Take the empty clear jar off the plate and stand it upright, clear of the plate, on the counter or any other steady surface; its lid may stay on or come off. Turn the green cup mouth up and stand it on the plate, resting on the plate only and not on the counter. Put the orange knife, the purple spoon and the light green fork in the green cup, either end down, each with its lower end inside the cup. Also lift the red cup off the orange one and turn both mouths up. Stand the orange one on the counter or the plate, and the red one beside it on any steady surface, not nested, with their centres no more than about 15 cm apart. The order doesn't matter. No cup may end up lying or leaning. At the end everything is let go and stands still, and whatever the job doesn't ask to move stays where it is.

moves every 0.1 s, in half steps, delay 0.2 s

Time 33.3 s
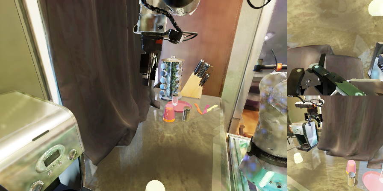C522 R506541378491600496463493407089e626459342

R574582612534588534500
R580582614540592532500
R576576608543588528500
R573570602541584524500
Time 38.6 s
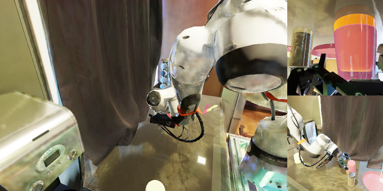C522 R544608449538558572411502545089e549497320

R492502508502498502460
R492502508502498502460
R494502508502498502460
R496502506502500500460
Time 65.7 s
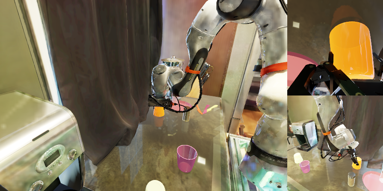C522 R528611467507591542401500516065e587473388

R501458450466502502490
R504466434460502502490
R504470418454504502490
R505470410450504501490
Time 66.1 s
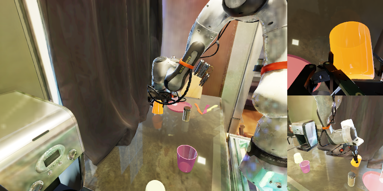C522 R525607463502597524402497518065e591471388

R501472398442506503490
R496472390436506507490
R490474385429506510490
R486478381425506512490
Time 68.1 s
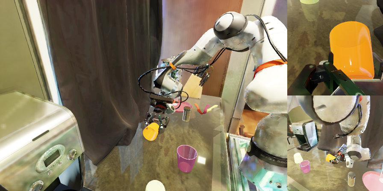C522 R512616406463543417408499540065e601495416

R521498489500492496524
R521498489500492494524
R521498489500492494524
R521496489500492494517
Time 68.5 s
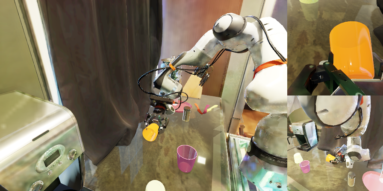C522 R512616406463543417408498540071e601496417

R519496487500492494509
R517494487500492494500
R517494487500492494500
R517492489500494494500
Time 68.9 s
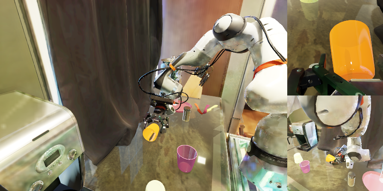C522 R512617406464543417408498539089e601496417

R514492493500496494500
R512492497
R508492498
R504494500
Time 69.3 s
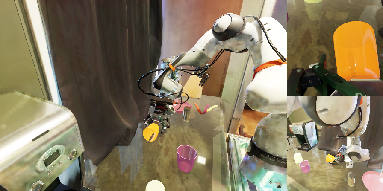C522 R514616405467543416407499537089e600496416

R502492498514500493500
R500490498531500488500
R498488498551500481500
R496484496566500473500
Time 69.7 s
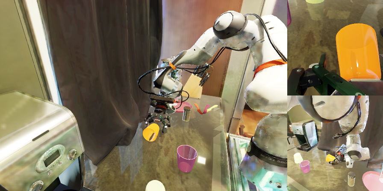C522 R515615405468547418407501537089e599491412

R498484492576500470500e454372349
R503486490582500468500
R509492490584500466500
R514498495586500467500
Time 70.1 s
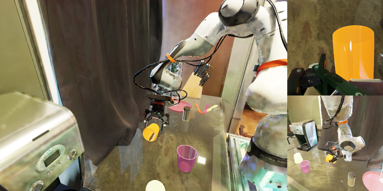C522 R513614405475570434407501537089e595480401

R518502501582500470500
R516504503575500474500
R512504503565502477500
R506504502557502481500
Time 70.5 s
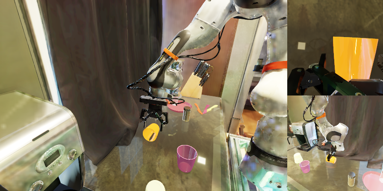C522 R513613404492596474407502536089e589467379

R502506500549502485500
R498508500545502486500
R496510498543502488500
R492512496545500488500
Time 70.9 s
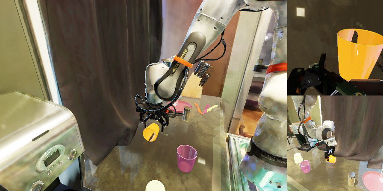C522 R515613405504600503407503537089e587465369

R494516494549500485500
R494520492553500479500
R490522493551500479500
R482526493547500480500
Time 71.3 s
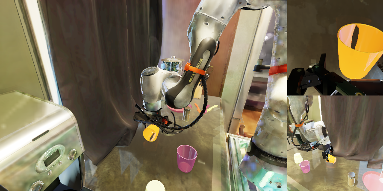C522 R516613405512595530407500537089e584465366

R478532495529500488500
R478536497513498491500
R482536499500498494500
R486534501
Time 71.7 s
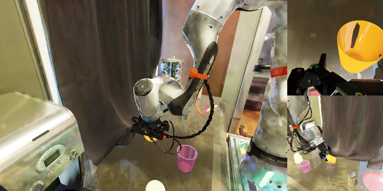C522 R516612404519585549408498538089e580466363

R486532497496498496500
R486532493496496496500
R488530491496496496500
R493526490
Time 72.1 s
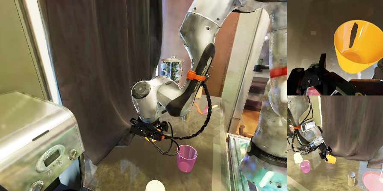C522 R515613406519585549408499538089e578467365

R494516492
R496506494
R498498496
R500492498
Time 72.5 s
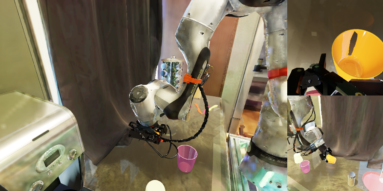C522 R514617405520585548407501537089e575469366

R504492500
R504492502
R506494502
R506494502
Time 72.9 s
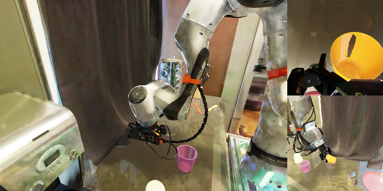C522 R514617404520585548407501537089e574469366

R504494502
R504494500
R506496500
R506498498
R508500498
R506502496
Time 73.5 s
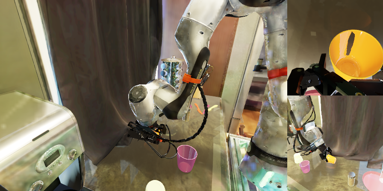C522 R513616405520585549407500537088e575469366

R504502498
hold
hold
hold
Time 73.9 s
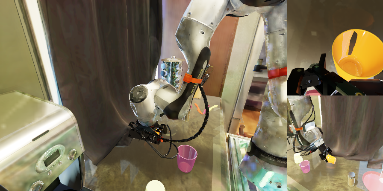C522 R514616405520585549407501537088e575469366

hold
R498500498498500502460
R498500498498500502460
R498500498498500502460
R498502498498500502460
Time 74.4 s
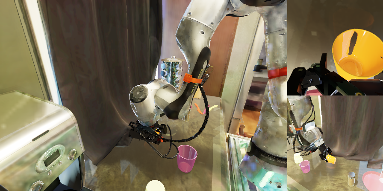C522 R514616405520585549407501537076e575469366

R500504498498500500460
R500502498500500500460
R500502498500500500460
hold
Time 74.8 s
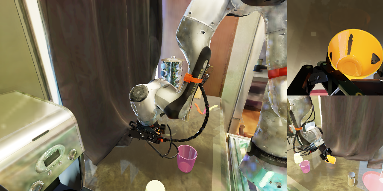C522 R514616405520585548407500537071e576468366

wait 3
R500482498488500503490
R498464498477500509490
R506446492465500514490
R517432491457498516490
R529432486457496516490
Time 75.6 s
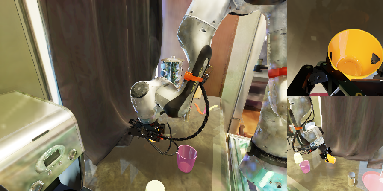C522 R513614404517590540407501538071e580466365

R535438480459496516490
R537452476463494516490
R536462472465494514490
R534470472465494514490
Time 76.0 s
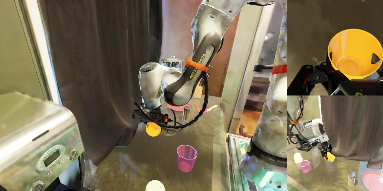C522 R517606402509598519407501537071e590462361

R532474472465494514490
R532478472461494516490
R533480474459494516490
R540484468449494517490
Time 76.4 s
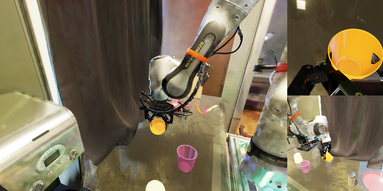C522 R521603398501600500406501535071e596459356

R544486460441492519490
R545486452433492522490
R543486448427492526490
R541484446422492528490
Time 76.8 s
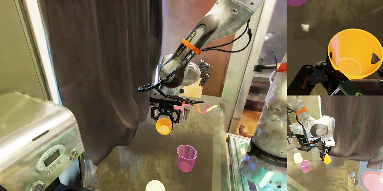C522 R529603394493596474406502533071e599459356

R537486450420492528490
R526492459427494526490
R516498469431494522490
R499518484449496517490
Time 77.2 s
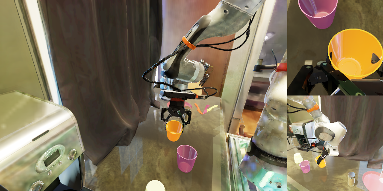C522 R539602385484580442404502529071e599460362

R486536493465498512490
R478542501478500507490
R476538501486500505490
R476528505490500503490
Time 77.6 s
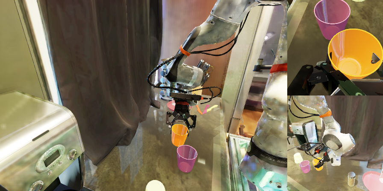C522 R542605382481567429404501527071e594463371

R476522509492500504490
R475514511494502504490
R475508511496502504490
R477504511
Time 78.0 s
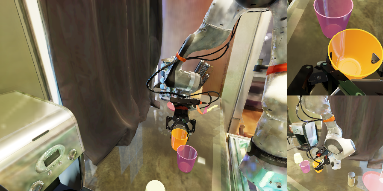C522 R542610381481564426403502526071e590466376

R477502511
R477502509
R477502509
R482502507
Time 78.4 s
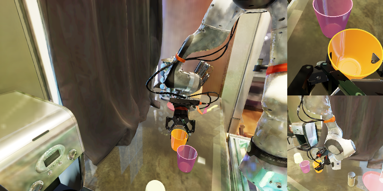C522 R541610381481564426404502526071e589466377

R488502503
R492502500
R496502498
hold
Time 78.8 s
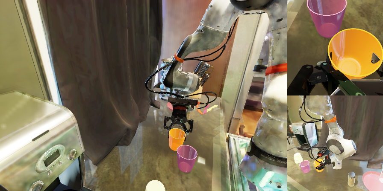C522 R539610383479563425404501527071e589467378

hold
hold
R502502498
R502502498
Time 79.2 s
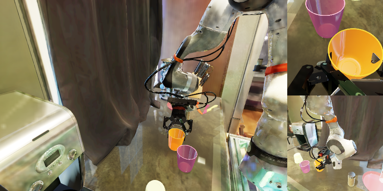C522 R539610383479563425404501527071e588467379

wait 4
R502502498500500500517
R502502498500500500517
R502502498500500500517
R502500500500500500512
R500496502
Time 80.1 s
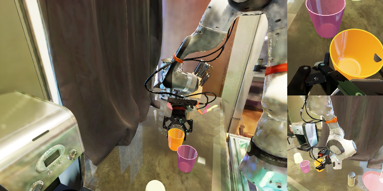C522 R539611382480562424404501527085e588467379

R500492504
R498492506
R498492504
R498492504
R500492504
R500492502
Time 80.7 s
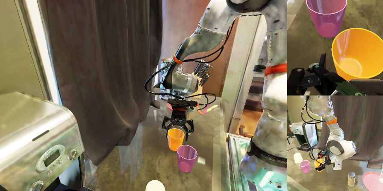C522 R539612382480562424404501526088e588468379

R502494500
R507472512
R511452523
R516422535
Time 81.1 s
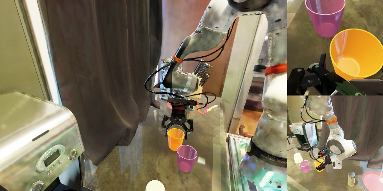C522 R538611383479563425404500527088e588467379

R522402541
R527396558502498494500
R530398568509498490500
R530426570513498489500
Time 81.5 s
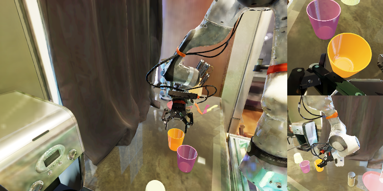C522 R539600389477563426404498528088e594464374

R530452568515498489500
R529478558513498489500
R527494552511498489500
R529504564513498487500
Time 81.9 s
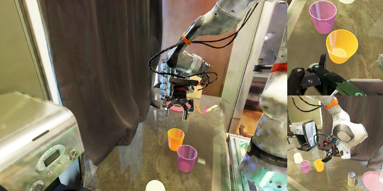C522 R541590399477569432404497528088e599461369

R530508582519500485500
R534508614527500483500
R537510636533500482500
R540510656537500480500
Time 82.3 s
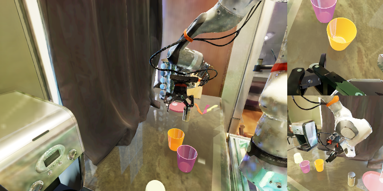C522 R544589409479576438404497528088e600461369

R541512668541502478500
R541514674541502478500
R541518676541502478500
R541520676541502478500
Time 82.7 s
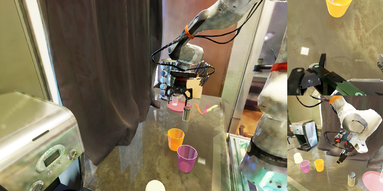C522 R549588432484589457404497529088e601461370

R541522678541500478500
R539522678541500478500
R539522678539502478500
R537524678539502478500
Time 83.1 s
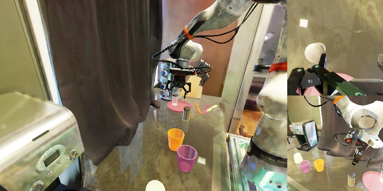C522 R554588457490597479405497530088e599463375

R536524680539502478500e454540570
R535526668537500480500e452542568
R532526656535500480500
R523526629529500482500
